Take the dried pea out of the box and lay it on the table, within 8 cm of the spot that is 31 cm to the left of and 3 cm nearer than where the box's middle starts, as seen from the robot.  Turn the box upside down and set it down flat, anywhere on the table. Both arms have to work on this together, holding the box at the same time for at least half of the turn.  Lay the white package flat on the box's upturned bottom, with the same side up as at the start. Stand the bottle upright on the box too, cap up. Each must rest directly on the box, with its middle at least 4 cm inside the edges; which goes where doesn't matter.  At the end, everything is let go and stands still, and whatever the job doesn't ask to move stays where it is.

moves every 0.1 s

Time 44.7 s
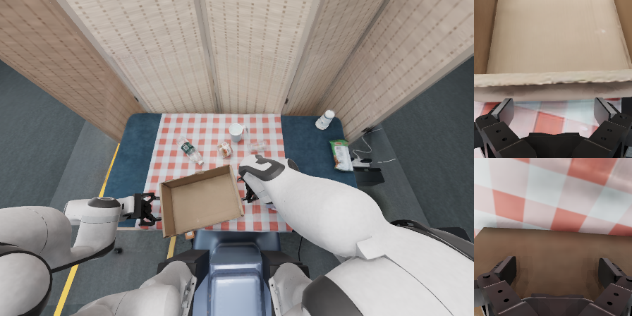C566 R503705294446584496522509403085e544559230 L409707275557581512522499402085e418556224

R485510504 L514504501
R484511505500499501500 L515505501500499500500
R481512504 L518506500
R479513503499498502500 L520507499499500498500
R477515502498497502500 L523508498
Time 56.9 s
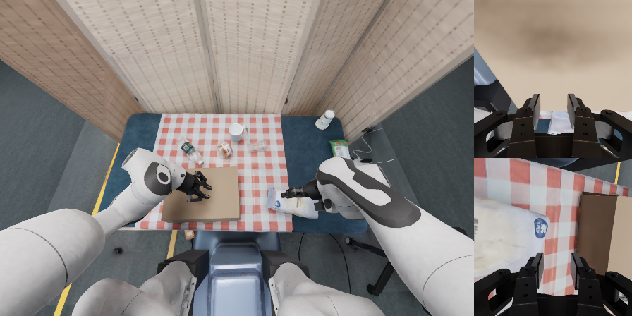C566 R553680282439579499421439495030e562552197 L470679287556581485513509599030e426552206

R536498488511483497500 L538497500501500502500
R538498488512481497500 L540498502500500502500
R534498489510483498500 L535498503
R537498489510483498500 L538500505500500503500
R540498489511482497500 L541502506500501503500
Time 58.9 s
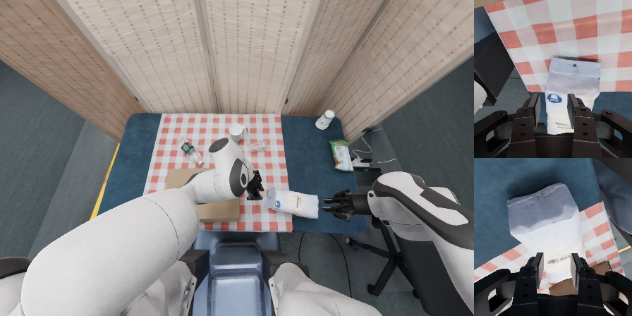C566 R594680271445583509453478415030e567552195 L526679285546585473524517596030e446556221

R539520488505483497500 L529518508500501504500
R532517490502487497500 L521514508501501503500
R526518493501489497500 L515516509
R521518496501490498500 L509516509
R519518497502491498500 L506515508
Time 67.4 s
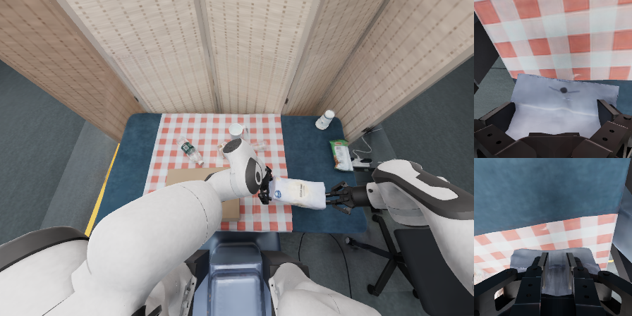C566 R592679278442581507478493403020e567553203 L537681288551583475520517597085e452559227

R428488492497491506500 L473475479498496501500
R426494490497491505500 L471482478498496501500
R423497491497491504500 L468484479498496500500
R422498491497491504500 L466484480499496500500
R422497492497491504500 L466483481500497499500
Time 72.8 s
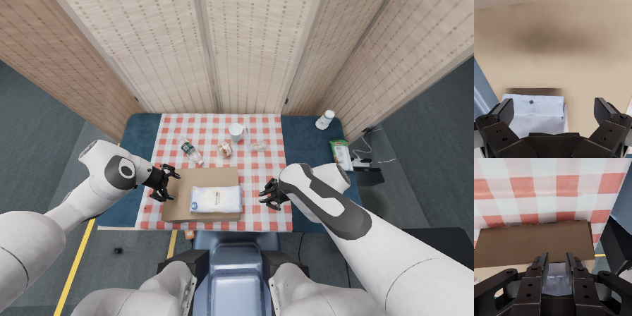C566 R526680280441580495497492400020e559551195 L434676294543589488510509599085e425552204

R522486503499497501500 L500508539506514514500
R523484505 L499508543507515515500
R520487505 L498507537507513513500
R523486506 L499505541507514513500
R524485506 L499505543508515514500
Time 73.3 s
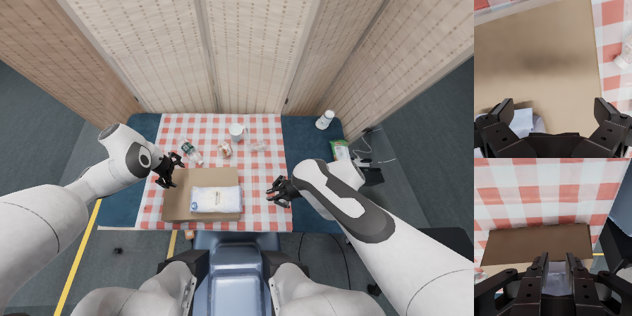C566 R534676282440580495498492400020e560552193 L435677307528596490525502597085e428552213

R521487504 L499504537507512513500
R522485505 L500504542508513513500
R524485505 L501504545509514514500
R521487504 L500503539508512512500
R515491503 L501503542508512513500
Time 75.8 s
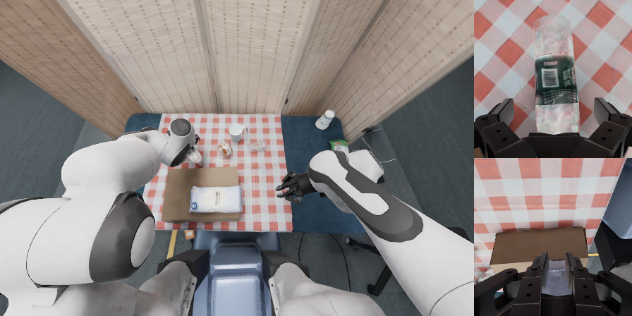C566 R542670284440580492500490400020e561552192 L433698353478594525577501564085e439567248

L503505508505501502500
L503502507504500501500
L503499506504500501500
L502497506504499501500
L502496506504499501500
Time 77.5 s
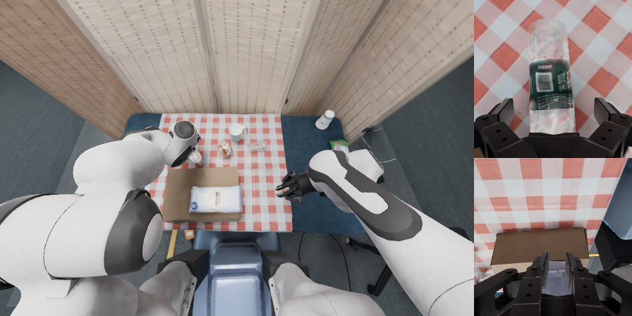C566 R543670284441580492500490400020e561552193 L433700355476593528576500565085e442570251

L493529504500494500500
L493531507500496500500
L494528508
L495523508
L497514507
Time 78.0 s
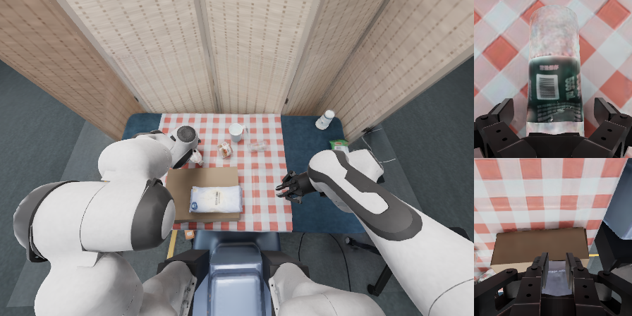C566 R543670284441580492500491400020e561552193 L431710356475593527574500568085e444575257

L497511506
L497508505
L497508504
L497509504
L497509504
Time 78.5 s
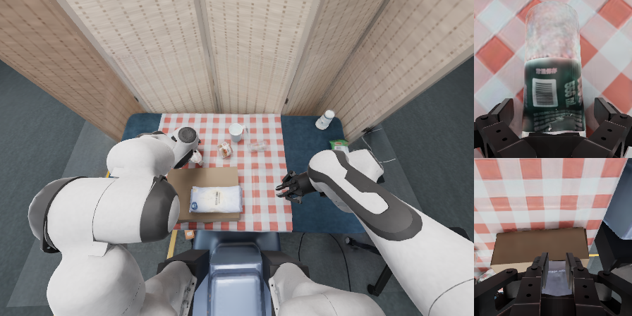C566 R543670284441580492500491400020e561552193 L430713357474593527574501567085e444578259

L497509504
L496509504
L497507503
L497504502
L498502502500498499460
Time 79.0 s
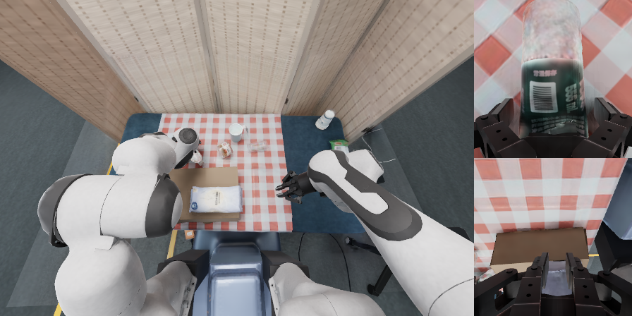C566 R543670284441580492500490400020e561552193 L429716358474593527574501567085e445580261

L499501501500498499460
L499500501500498499460
L499500500500498499460
L499501500500498499460
L499501500500499499460
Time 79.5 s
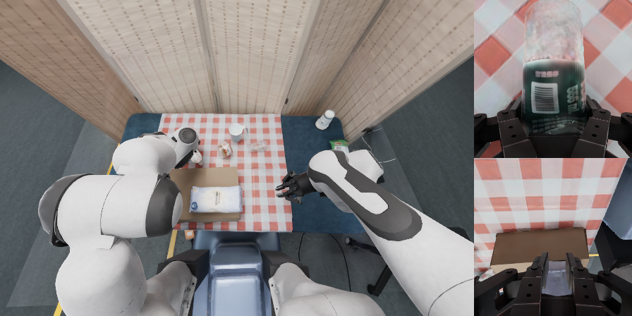C566 R543671284440580492500490400020e561552193 L429716359474593527573500568057e445580261

L499501500500499499460
hold
hold
hold
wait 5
L502481498497501498490
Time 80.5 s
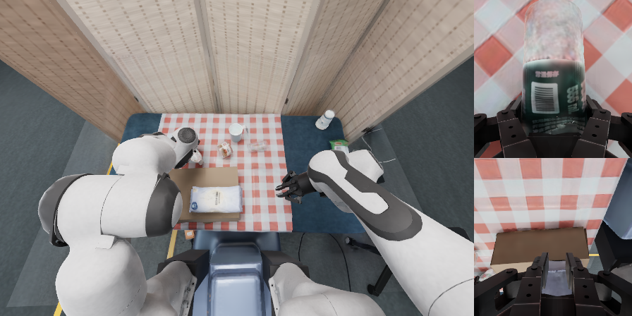C566 R542670284440580492500491400020e561552193 L429716359475593527572499569058e444580261

L504461496495501495490
L505447494489501490490
L506435491485501486490
L505429490482501483490
L504429489481501482490
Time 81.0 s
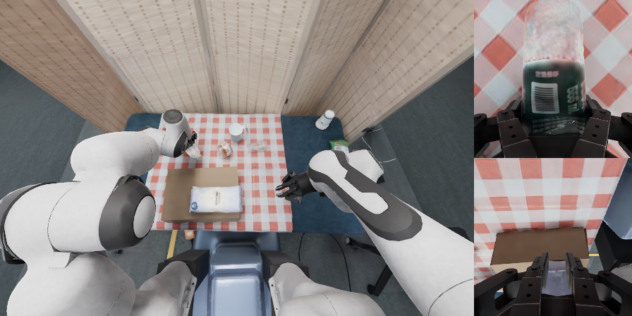C566 R542670284440580492500491400020e561552193 L430702359490599512572499569058e434573256

L505433489481501482490
L507438489480501482490
L509442489480501482490
L510444488480501482490
L509445484480501482490
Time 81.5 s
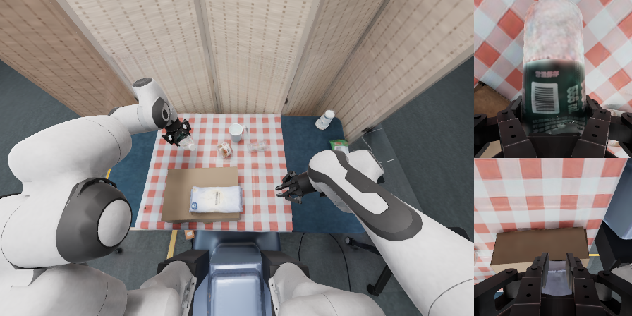C566 R542670284440580492500491400020e561552193 L431680355514598488572498570058e427570253

L507447481480502482490
L505453475480502482490
L504458470480501482490
L503466463480501482490
L502471457479501482490
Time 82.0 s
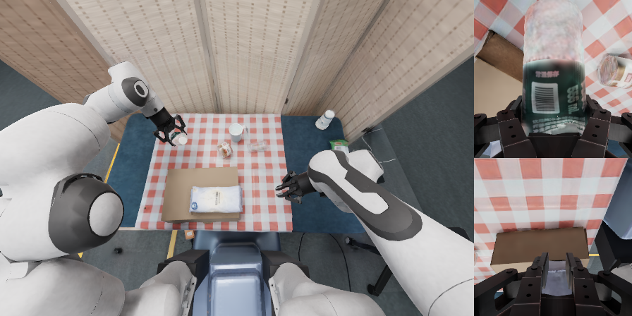C566 R542670284440580492500491400020e561552193 L433665345537586465572497570058e421572254

L501480467485501488490
L501484464485501488490
L502485460483501487490
L503487465486502490490
L500489461485501489490
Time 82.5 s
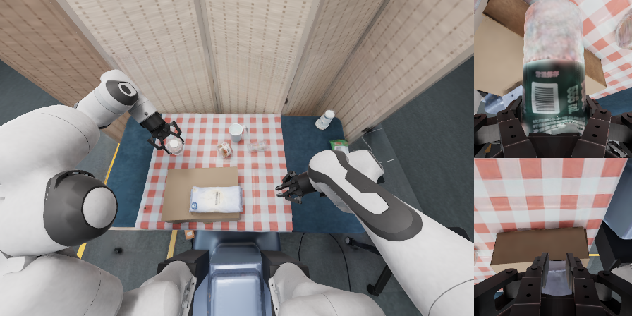C566 R542670284440580492500491400020e561552193 L433661333551571451571497570058e417574255

L500490456483501487490
L501490462486501490490
L500492457484501488490
L500492452483501487490
L501491459485502490490
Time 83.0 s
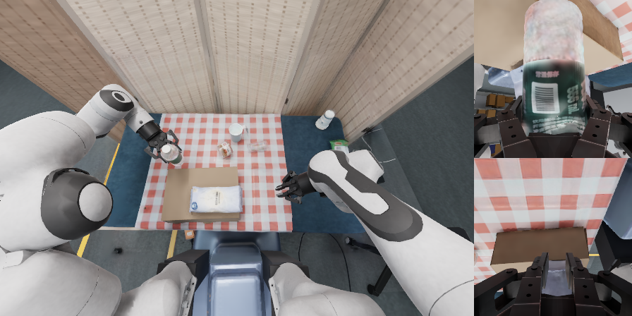C566 R542670284440580492500491400020e561552192 L432661321561552441571497570058e413575256

L500492456487501491490
L500491452487501492490
L501490454489502493490
L501497453491501496490
L501501456494501499490
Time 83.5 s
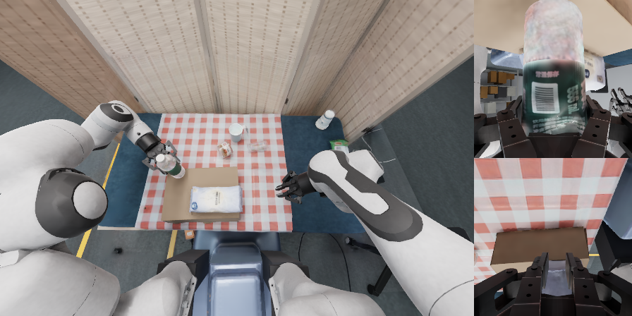C566 R542670284440580492500491400020e561552192 L431663309566538435571496570058e411576255

L501503458496501501490
L500499466498501502490
L499502474499501504490
L498503480499501505490
L498505483499502505490
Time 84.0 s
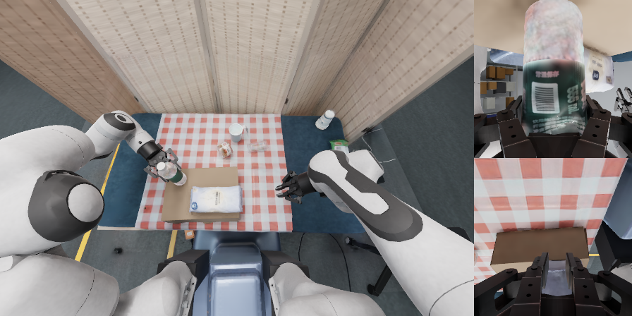C566 R542670284440580492500491400020e561552192 L432667303567535435570496571058e411574254

L497505484499502504490
L497504485499502504490
L496505486498502504490
L496505487498502504490
L496506488498503504490
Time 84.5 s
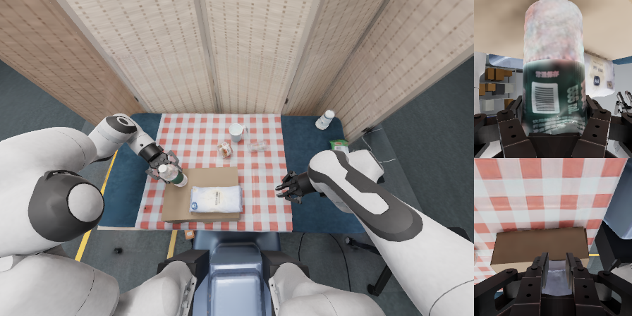C566 R542670284440580492500491400020e561552192 L432670302568536436570495571058e410574254

L496506488498503504490
L496504488498503504490
L496503488498503504490
L496503488498503504490
L496503488498503504490
L496503488498503504490
L496503489498503504490
L496503489498503504490
L496503489498503504490
L498502493499502503490
L499501498500501501490
L499501498500501501527
L499501498499501501527
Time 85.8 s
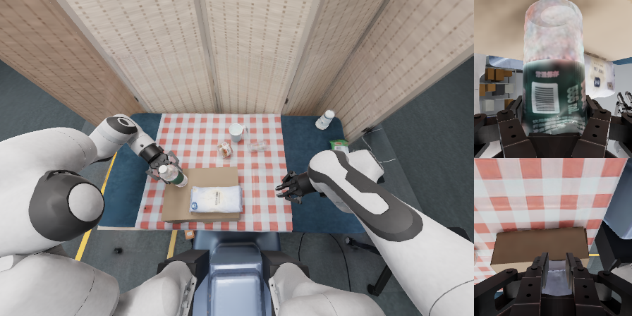C566 R542670284440580492500491400020e561552192 L432670302568536436570495571061e410575254

L499501498499501501527
L499501498499501501521
L499499498500501501508
L499498498
L500497498
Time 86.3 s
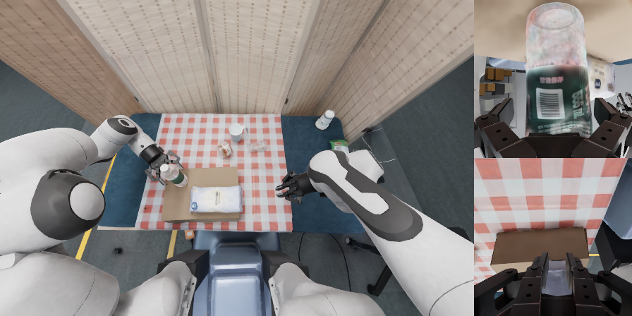C566 R542670284440580492500491400020e561552192 L432671302568535436570495571085e410575255

L500497498
L500497498
L499496498
L499496499
L499496499
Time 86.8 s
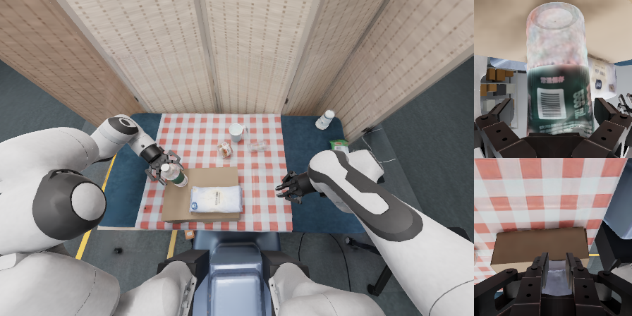C566 R542670284440580492500491400020e561552192 L432671302567536435571496571085e411575255

L489492508
L479488518
L474486523
L466479531
L462476537497500498500
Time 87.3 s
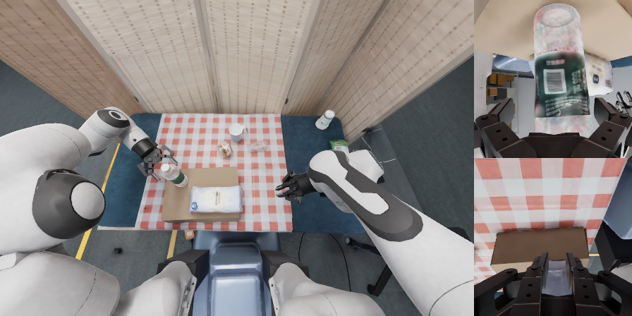C566 R542670284440580492500491400020e561552192 L426665307566539436571495570085e410576255

L459471541496500498500
L458468542496499499500
L469479533496499499500
L481491522496499499500
L491501513495499498500
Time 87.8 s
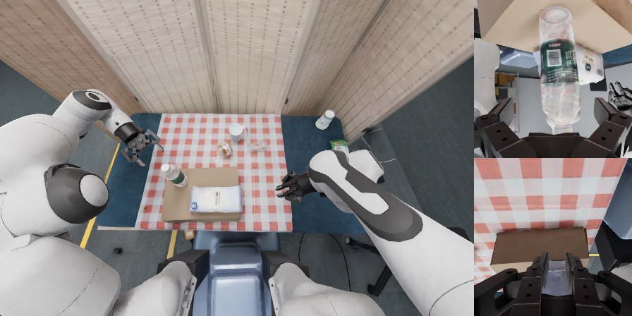C566 R542670284440580492500491400020e561552192 L415654317566540437571494570085e405582260

L497505507495499498500
L499505505495499498500
L499504505496499498500
L499502505497499499500
L500501504
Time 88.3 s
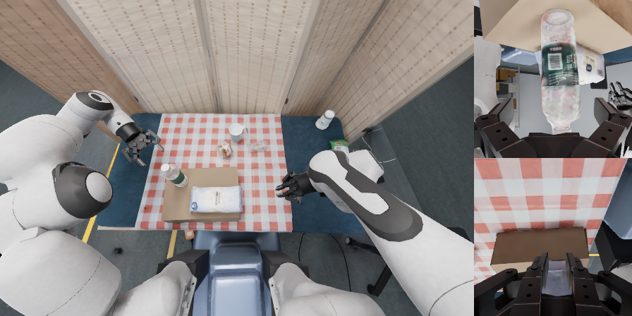C566 R542670284440580492500491400020e561552192 L414656318566537435571497570085e404586262

L501499503
L501497502
L501497501
L501497500
L502499499
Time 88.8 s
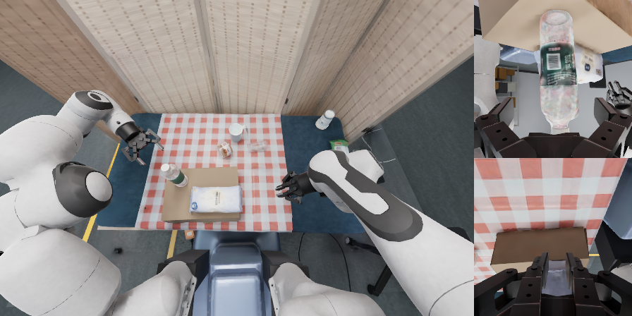C566 R542670284440580492500491400020e561552192 L414656319567536435570497571085e403587262

L502499499
L502500499
L502500498
L501500498
L501500498
L501500498
L501500498
L501500498
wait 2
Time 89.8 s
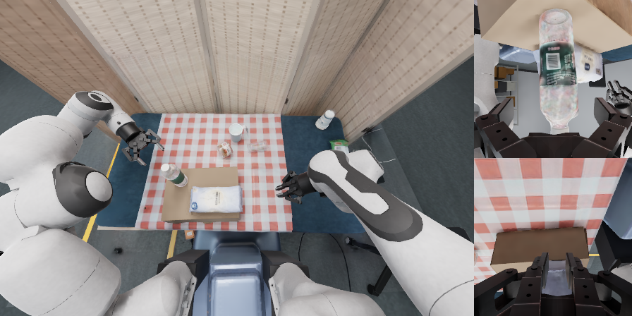C566 R542670284440580492500491400020e561552192 L414656319567536435570497571085e403587262

hold
hold
hold
hold
hold
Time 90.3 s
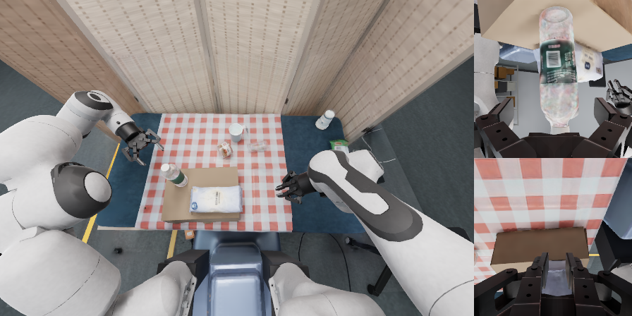C566 R542670284440580492500491400020e561552192 L414655319567536435570497571085e403586262

L500502501
L500502501
L500502501
hold
hold
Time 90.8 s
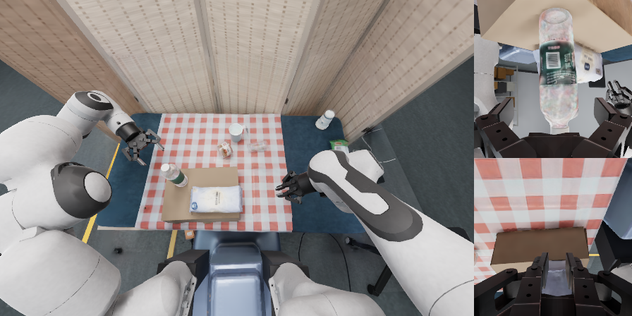C566 R542670284440580492500491400020e561552192 L414655319567536435570497571085e403586262

hold
hold
hold
hold
hold
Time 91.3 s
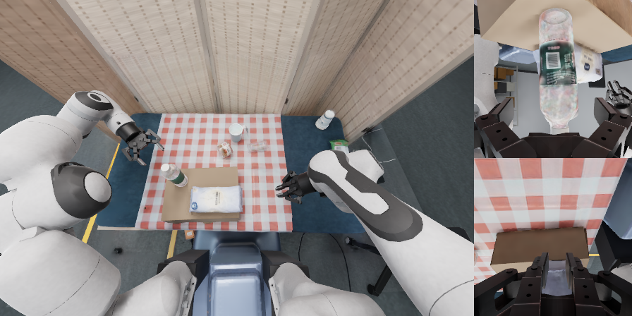C566 R542670284440580492500491400020e561552192 L414655319567536435570497571085e403586262

hold
hold
hold
hold
hold
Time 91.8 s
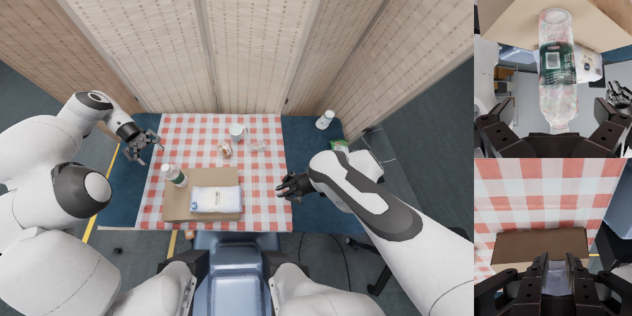C566 R542670284440580492500491400020e561552192 L414655319567536435570497571085e403586262

done
